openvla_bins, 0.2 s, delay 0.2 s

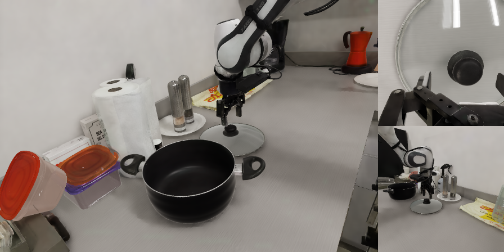R 159 -17 852, 14 89 44, -68 41 -60, 84. Camera 457, -12 -89 -44

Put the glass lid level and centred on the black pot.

128 128 128 128 128 128 255
